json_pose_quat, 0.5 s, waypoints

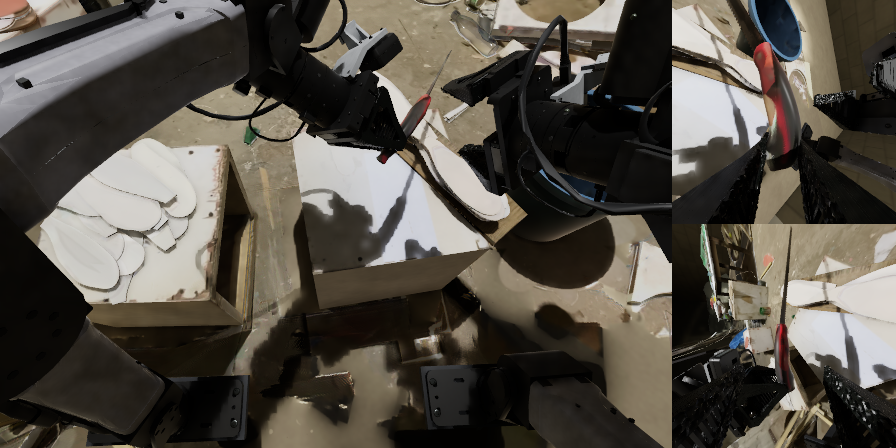R 304 -156 228, 69 39 -61, -47 -40 -79, 82. L 304 -77 190, -14 -79 -60, -51 -47 72, 34. Camera 43 7 545, 39 -3 -92, -4 -100 2
{"right": {"position": [0.304, -0.156, 0.228], "rotation": [0.369, -0.799, 0.407, -0.243], "gripper": 0.082}, "left": {"position": [0.304, -0.077, 0.190], "rotation": [0.442, 0.854, -0.267, 0.058], "gripper": 0.034}}

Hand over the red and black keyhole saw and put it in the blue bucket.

{"right": {"position": [0.325, -0.144, 0.210], "rotation": [0.368, -0.800, 0.408, -0.243], "gripper": 0.072}, "left": {"position": [0.304, -0.076, 0.189], "rotation": [0.442, 0.855, -0.267, 0.056], "gripper": 0.000}}
